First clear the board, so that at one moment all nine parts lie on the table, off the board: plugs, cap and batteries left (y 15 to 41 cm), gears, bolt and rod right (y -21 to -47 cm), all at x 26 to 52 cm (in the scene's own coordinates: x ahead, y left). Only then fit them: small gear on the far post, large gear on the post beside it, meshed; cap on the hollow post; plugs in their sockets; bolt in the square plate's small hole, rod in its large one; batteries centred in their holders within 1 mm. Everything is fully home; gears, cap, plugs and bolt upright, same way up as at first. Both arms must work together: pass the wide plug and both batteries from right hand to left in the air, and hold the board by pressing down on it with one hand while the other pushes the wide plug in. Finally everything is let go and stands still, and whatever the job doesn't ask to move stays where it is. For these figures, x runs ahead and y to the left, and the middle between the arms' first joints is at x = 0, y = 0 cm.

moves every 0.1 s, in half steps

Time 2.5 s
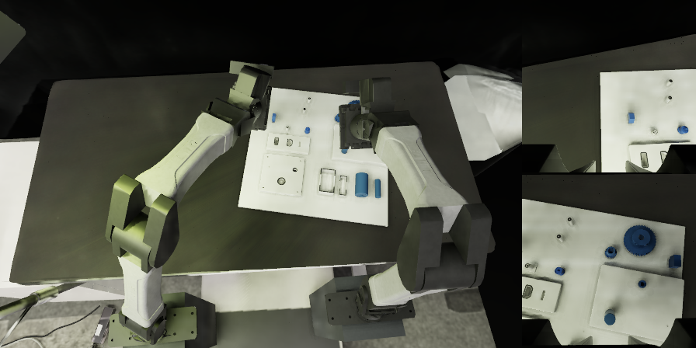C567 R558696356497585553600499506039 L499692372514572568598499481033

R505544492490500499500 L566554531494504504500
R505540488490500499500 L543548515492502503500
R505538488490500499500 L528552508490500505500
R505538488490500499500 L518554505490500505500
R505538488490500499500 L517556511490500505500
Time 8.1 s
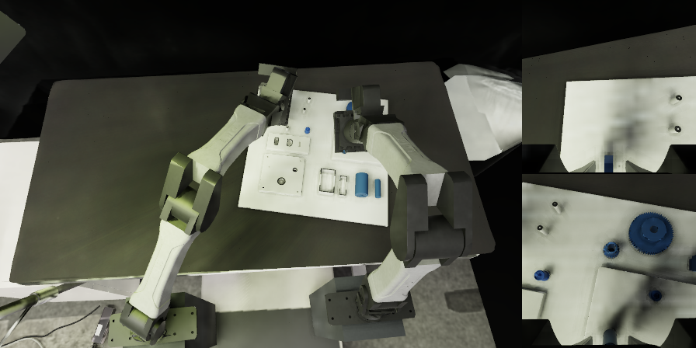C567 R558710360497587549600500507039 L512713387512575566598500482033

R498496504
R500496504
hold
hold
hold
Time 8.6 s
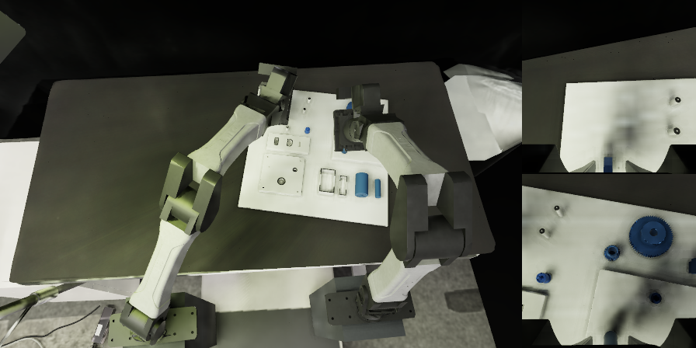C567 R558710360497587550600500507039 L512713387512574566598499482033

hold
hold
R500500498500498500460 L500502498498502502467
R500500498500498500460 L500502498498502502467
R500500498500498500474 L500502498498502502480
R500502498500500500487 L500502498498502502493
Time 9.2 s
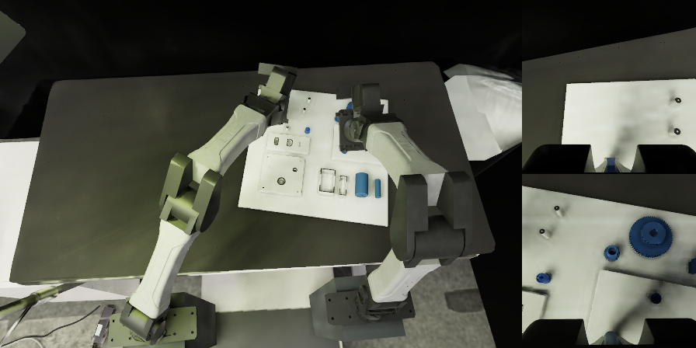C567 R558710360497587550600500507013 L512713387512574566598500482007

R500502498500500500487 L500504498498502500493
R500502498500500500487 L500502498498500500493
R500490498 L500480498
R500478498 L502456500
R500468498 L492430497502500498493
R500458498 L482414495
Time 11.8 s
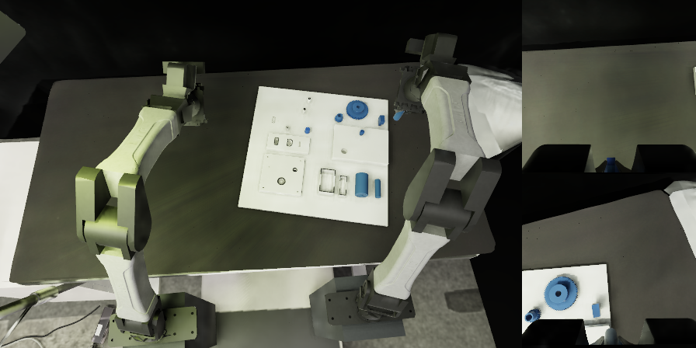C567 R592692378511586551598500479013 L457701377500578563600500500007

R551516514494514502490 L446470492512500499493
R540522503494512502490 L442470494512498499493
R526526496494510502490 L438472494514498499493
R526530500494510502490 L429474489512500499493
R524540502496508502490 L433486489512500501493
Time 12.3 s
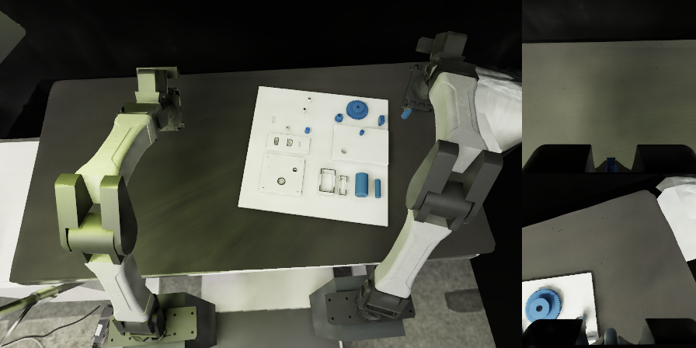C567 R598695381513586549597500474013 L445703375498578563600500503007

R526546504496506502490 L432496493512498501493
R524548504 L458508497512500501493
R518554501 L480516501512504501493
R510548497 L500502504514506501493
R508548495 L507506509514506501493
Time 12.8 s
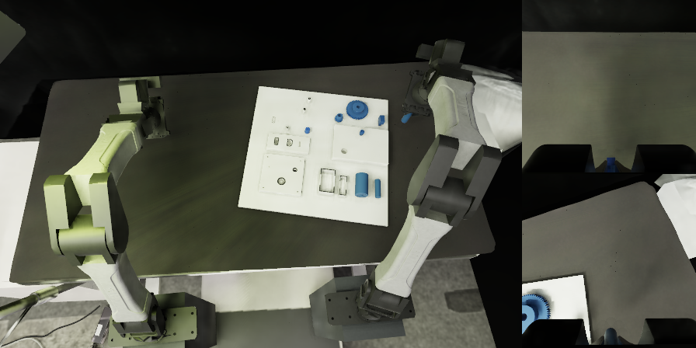C567 R600702381514587548596500472013 L434708373495577563600500507007

R508542497 L505508508512504501493
R508540497 L505512508510504501493
R508538497 L506512506508502501493
R508536495 L506516504506502500493
R508536495 L506522500
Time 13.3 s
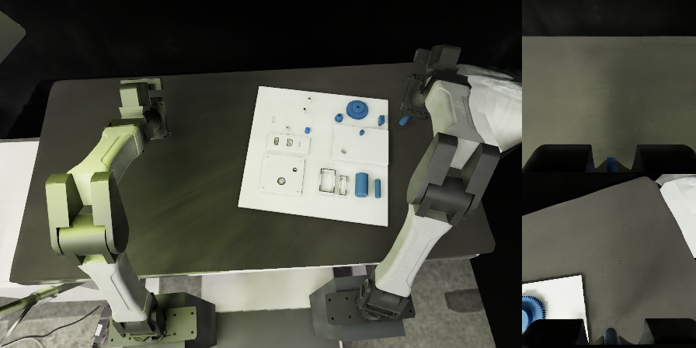C567 R601706382514586549596500472013 L434710374496574567600500506007

R508536495 L506526498
R509538493 L506526496
R509538493 L506526496
R507536490 L506520498
R507530490 L506514498
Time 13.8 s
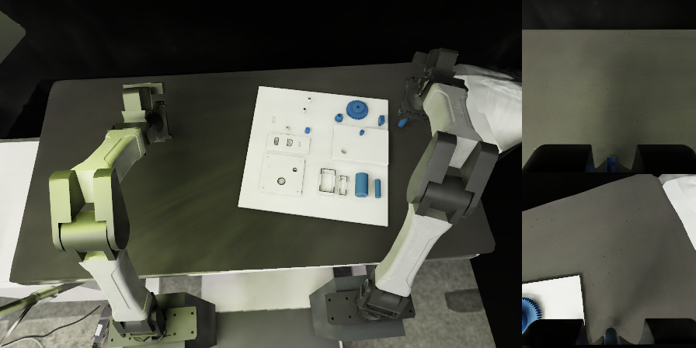C567 R601708382514586549596500472013 L434713374496575566600500506007

R509524491 L506508498
R509522491 L506506498
R507520490 L506506496
R507522490 L506508494
R507520490 L506506494
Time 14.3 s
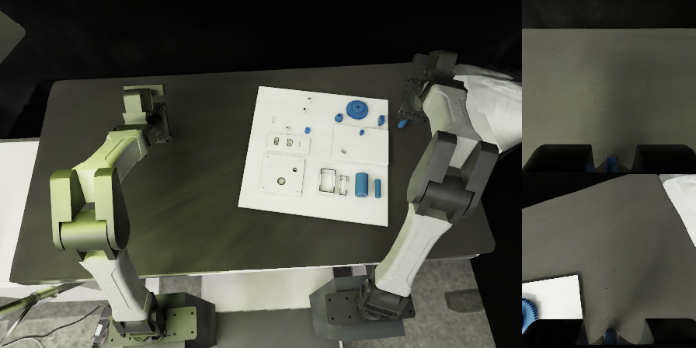C567 R601710382514586548596500472013 L434715374496574567600500506007

R505514492 L504500498
R502506496 L504500496
L504500494
L504500494
R500500500500500500527 L504500494
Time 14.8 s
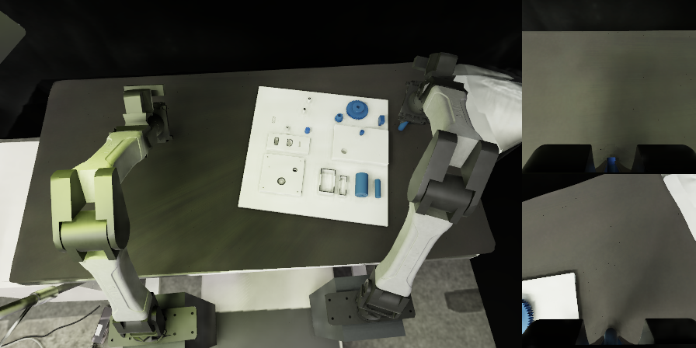C567 R602711381514587547596500472013 L434715375496573568600501506007

R500500500500500500527 L504500494
R500500500500500500525 L504500494
L504500494
L504500494
L502500494
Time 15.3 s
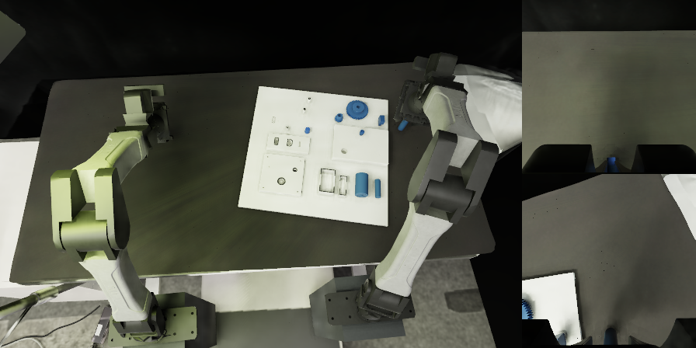C567 R602711381514587547596500472040 L434715375496573568600501506007

L502500494
L502500494
R500480500 L502500496
R500462500 L500500496
R492426497 L500500496
R486390497
R459396485502492498500
R436418467502486498500
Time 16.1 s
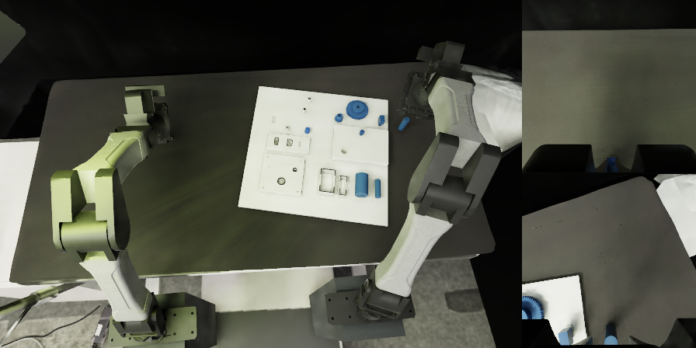C567 R601703381513587547596500472040 L434715374496574568600501505007

R421440452500482500500
R409460449500480500500
R411470452502480500500
R419474456504480498500
R420468466508480497500
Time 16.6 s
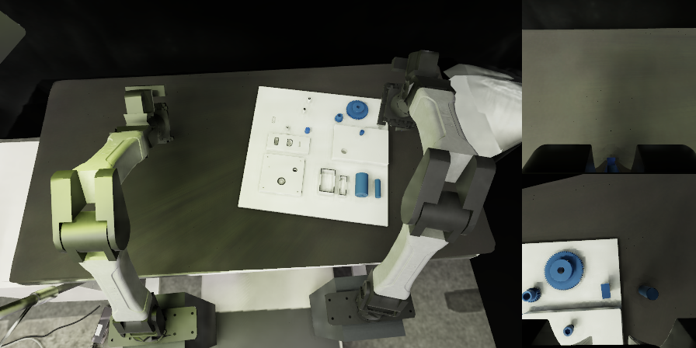C567 R584702370507590544599500483040 L434715374496574567600500505007

R425462477512482497500
R433460483514482497500
R455462491514488497500
R470476502514492499500
R477488508512494499500
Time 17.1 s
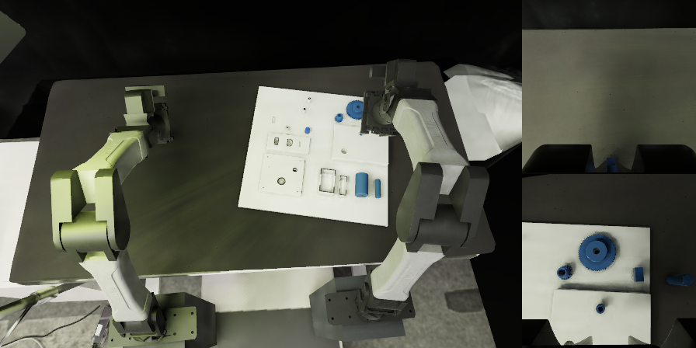C567 R574702366503589545600500492040 L434715374496574567600500505007

R477496508510494499500
R477492508510494499500
R483490513510496499500
R489490515510498499500
R493492516510498499500
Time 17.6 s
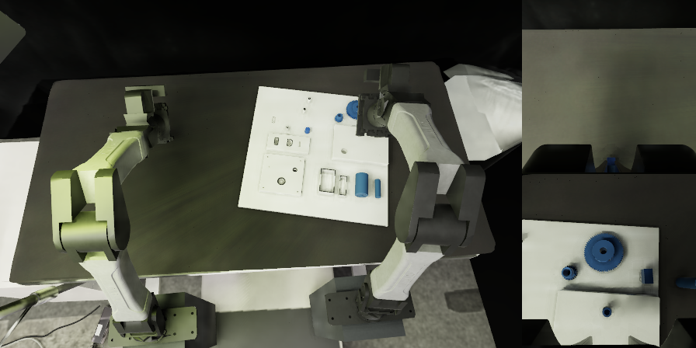C567 R572704367502588547600500494040 L434715374496574567600500505007

R493498516508498499500
R493504512
R493504512
R493504510
R494502506
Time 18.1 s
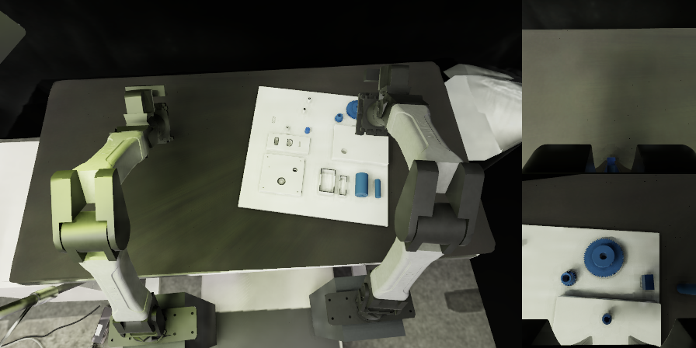C567 R572705368503587549600500494040 L434715374496574567600500505007

R494500504
R492498503
R494498502
R494498500
R496498500
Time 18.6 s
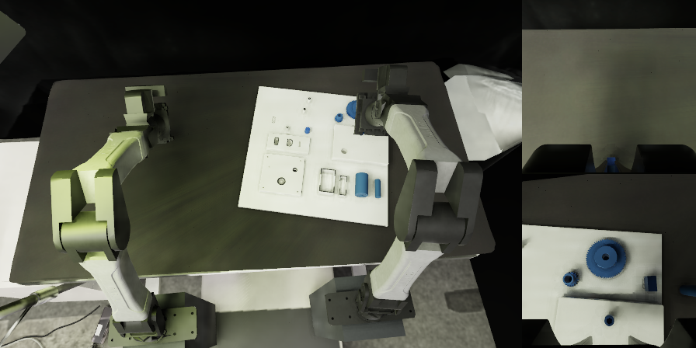C567 R571705369502587550600500495040 L434715374496574567600500505007

hold
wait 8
R499510508
R501518514
R501526516
R501528514
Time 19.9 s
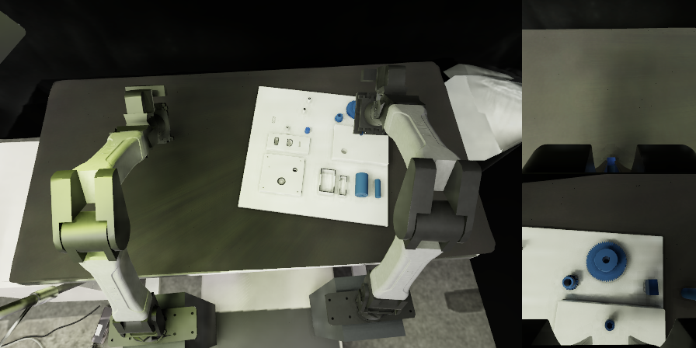C567 R571707370503586550600500495040 L434715374496574567600500505007

R501526512
R501522512
R501522514
R501524516
R501524516
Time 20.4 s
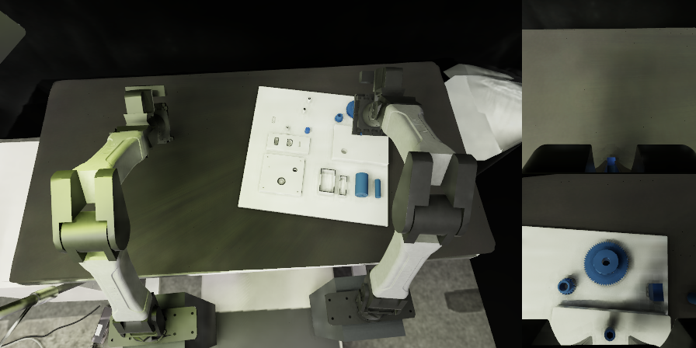C567 R571710371503587550600500495040 L434715374496574567600500505007

R501520516
R501512514
R499504512
R499502512
R499502510
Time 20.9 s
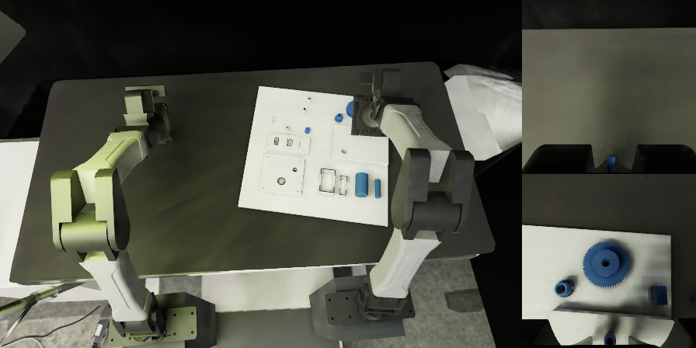C567 R571712372503587550600500495040 L434715374496574567600500505007

R501502510
R501502508
R501500508
R500496506
R500496504
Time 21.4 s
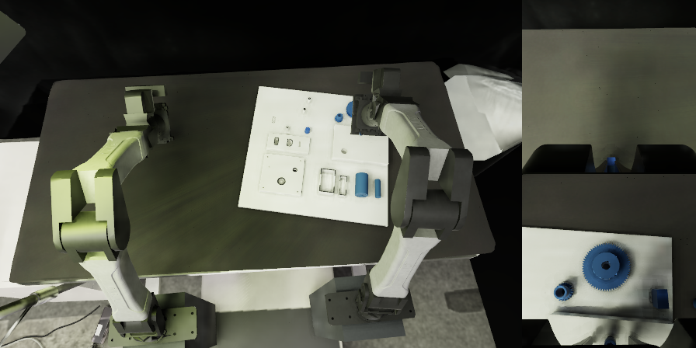C567 R571713373503587550600500495040 L434715374496574567600500505007

hold
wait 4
L500496502
L500492502502500500494
R500500498500500500460 L500492502502500500524
R500500498500500500460 L500492504502500500523
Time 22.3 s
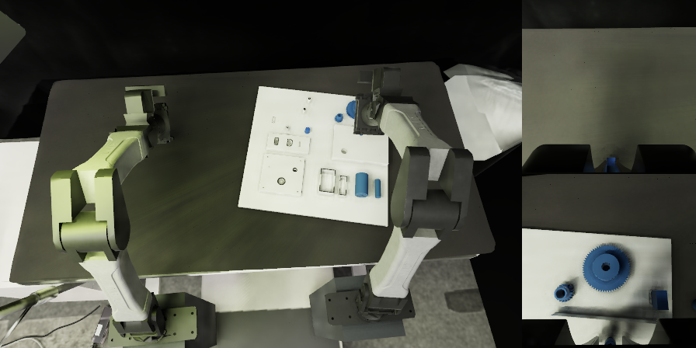C567 R571712373503586550600500495018 L435715373496575567600500505019

R500500498500500500474 L500492504502500500522
R500500498500500500491 L499490508
R500500498500500500491 L499486512508500501500
R500502498500500500491 L499484514510500501500
L499484514510500499500
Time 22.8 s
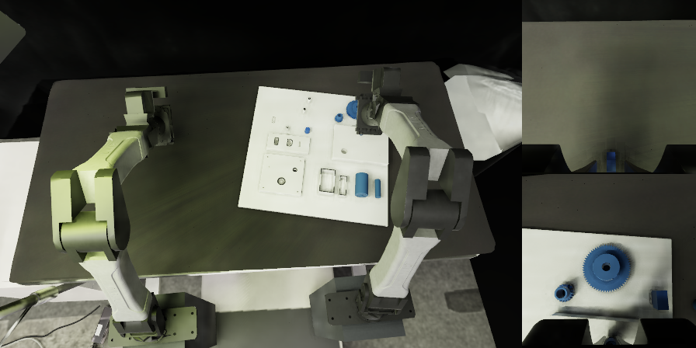C567 R571712373503586550600500495009 L435716372496576565600500505030

L499486514508500499500
R500490500 L499472510506500500500
R500478500 L504458504
R500468500 L512432503502502500500
R500460500 L518408501
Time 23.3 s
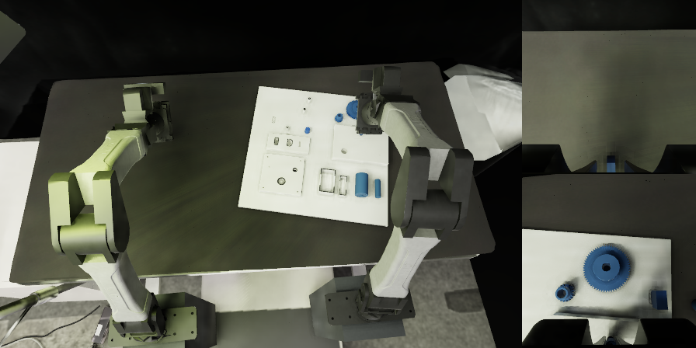C567 R571711373502587550600500495009 L435710374496574567600500505030

R500458498 L524404500500504500500
R502442498 L553432492498510500500
R504426498 L578470481494516500500
R506410496 L592500472490520499500
R527410492502506500491 L596512473488520499500
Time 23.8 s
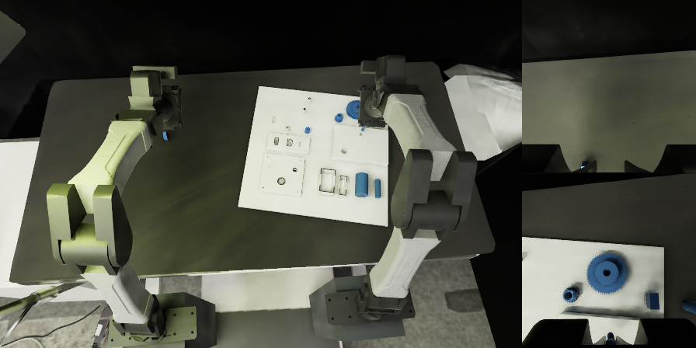C567 R571705374502587549600500495009 L444698376502571570600500497030

R547416483502512500491 L592508476492518499500
R562428476500516500491 L588504480494516500500
R580450470498522500491 L587502482494516500500
R586466470496524500491 L589500484496516500500
R588474474498524500491 L587500486496516502500
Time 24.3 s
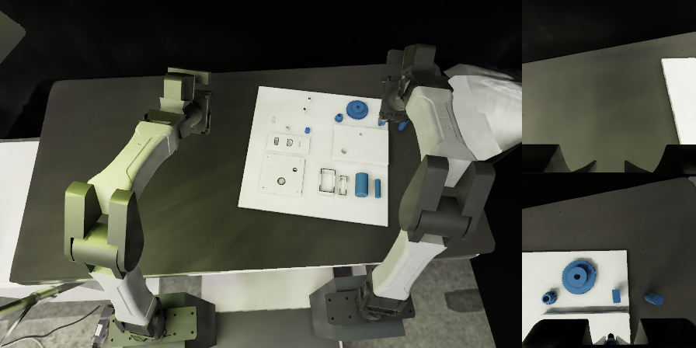C567 R582696373507586550599500486009 L463698373512572568599500483030

R584482478500522500491 L589500490498516502506
R579488482500522500491 L589506490496516502506
R573494483500522500491 L587514490494516502500
R555502488500518500491 L585526490492516501500
R541512493500512500491 L585534488490516503500
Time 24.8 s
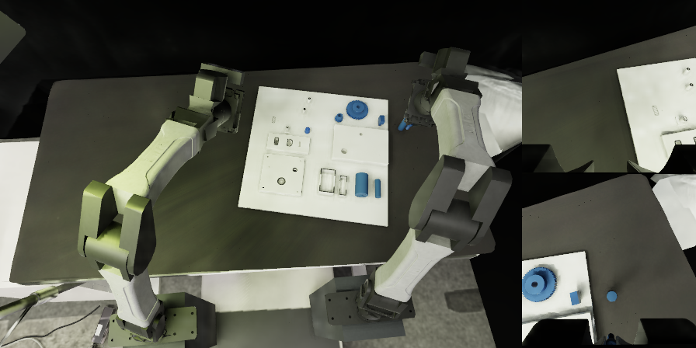C567 R597695370515587548596499472009 L482694372522569569595500470036

R528520496500508500491 L585538486490516503500
R522532500500506502491 L587536486490516503500
R518544497 L589534486492518503500
R515552493 L587534488492516503500
R510554495 L587536486492518505500
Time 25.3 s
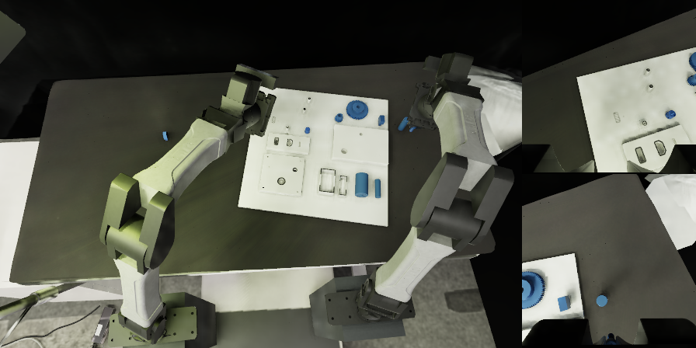C567 R601699370516586548595499469009 L502695371531569565590499457036

R508550497 L587538486492518505500
R506546498 L585540484492518505500
R506544498 L585540484492518505500
R506542498 L583542484492518505500
R506540500 L579542484491518507500
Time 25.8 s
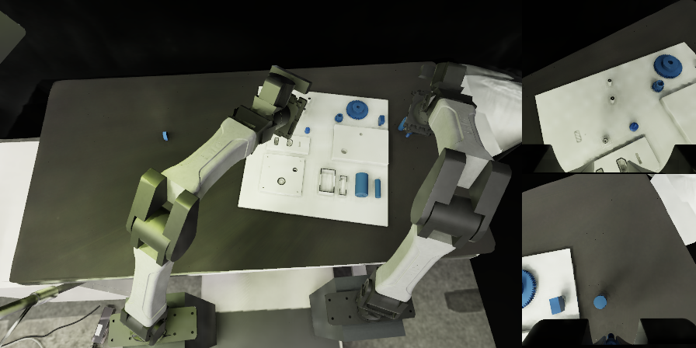C567 R601705370516586548595499469009 L518696370538568562585499448036

R506534498 L553540486491514507500
R506534498 L541548489491512507500
R506532496 L530554494491508507500
R506534494 L528558500491508507500
R505532492 L528556496491508507500
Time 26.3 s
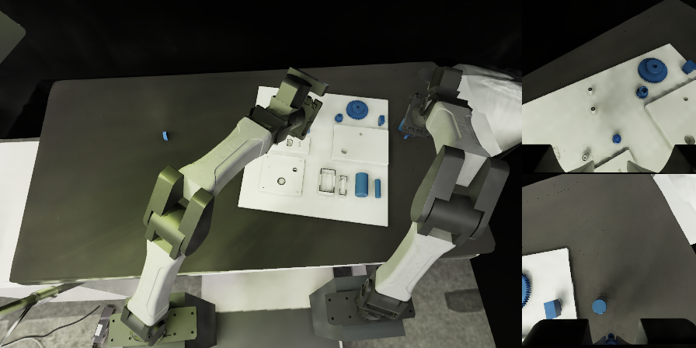C567 R601709370517586548595499469009 L528699371542568560582500443036

R505530492 L523554494491506507500
R504526494 L516550495491506507500
R504524494 L512548497491504507500
R505526492 L510550499491504507500
R505526490 L508552499491504507500
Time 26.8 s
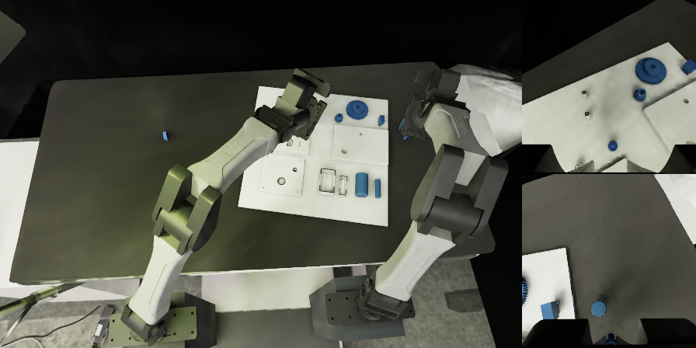C567 R601711371517586549595499469009 L531702373543568559581500442036

R505528490 L508554497491504507500
R505524490 L507548492491504507500
R505520490 L505544490491504507500
R503518490 L505538490494504506500
R503518490 L505534490494504506500
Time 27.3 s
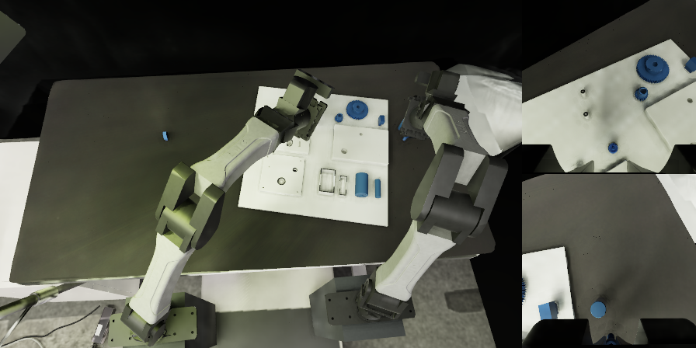C567 R601712370517586549595499469009 L531704373542569559581500442036

R503518490 L505536490494504506500
R503516490 L505536490494504506500
R502512494 L503532492494502506500
R500504498 L503524492494502504500
L500510494
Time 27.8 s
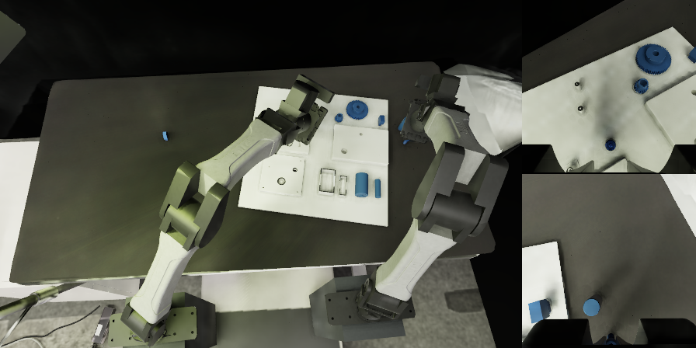C567 R602714369517587547595499468009 L532709372541572556581500441036

hold
L500492502
L500492502
L500494502
L500496502
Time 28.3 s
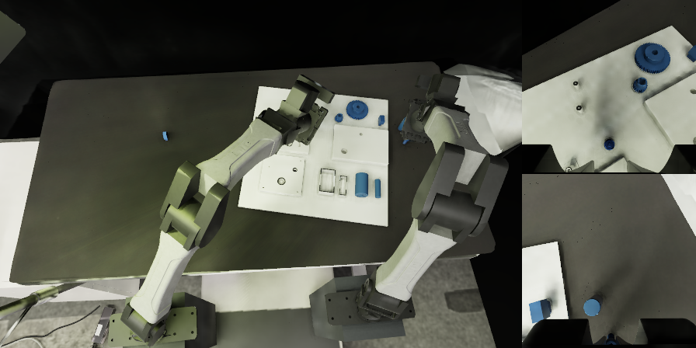C567 R602714369516587547595500468009 L532709372541572556580500441036

L498496502
L498496502
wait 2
L503506510
L505514518
L506522523
L501530516
L499538510
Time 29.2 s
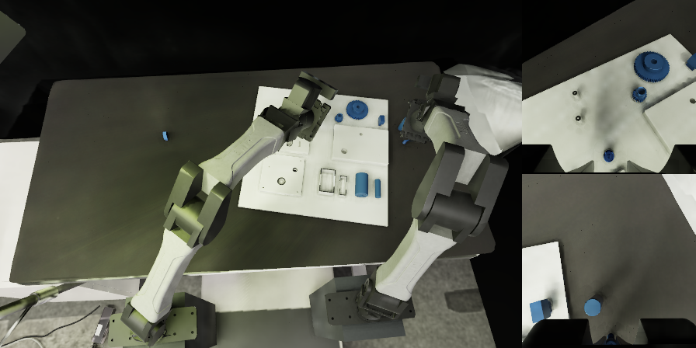C567 R602714369516587547595500468009 L534708374543570557580500440036

L501536510
L503530514
L503526514
L503528512
L501528510
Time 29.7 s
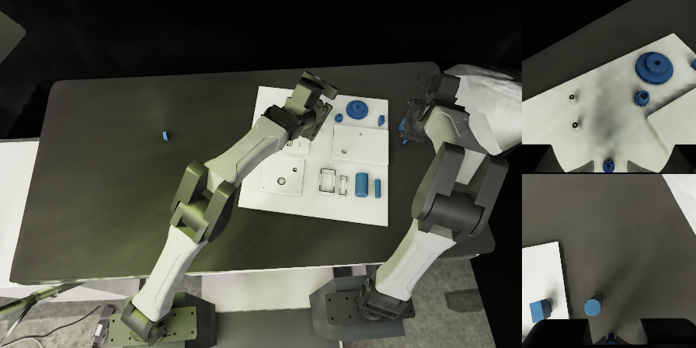C567 R602714369516587547595500468009 L536711377543570557580499440036

L498526506
L494524502
L492522499
L494520500
L496518500
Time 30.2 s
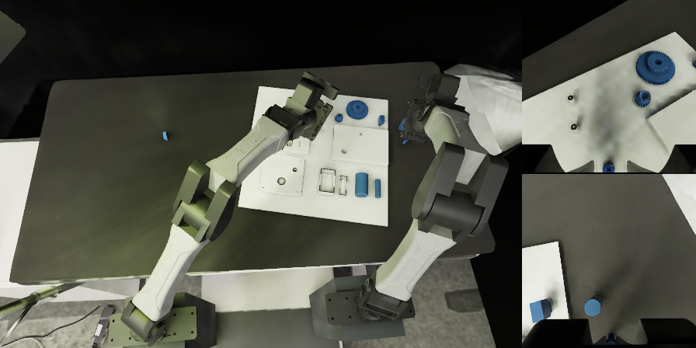C567 R602714369516587547595500468009 L536712377543571556580500440036

L496518500
L496512500
L496502502
L498496502
L498494502
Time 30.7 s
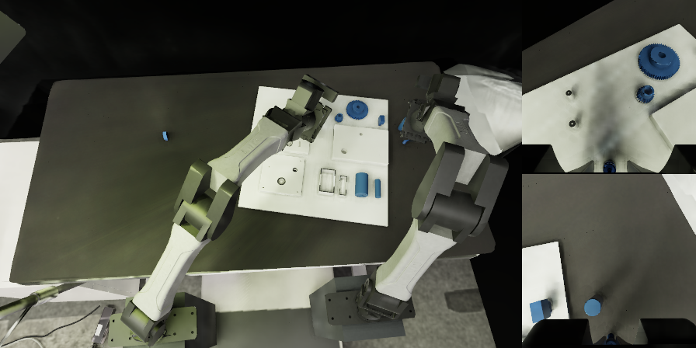C567 R602714369516587547595500468009 L536715377542572555580500440036

L500494502
L500494500
L500496500
L500496500
L500496500
L500496500
L500496500
hold
L500496500
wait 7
L502496500
L502494500
L502494500
R500500500500500500528 L502494502502500500464
R500500500500500500528 L502494502502500500464
R500500500500500500525 L502494500502500500478
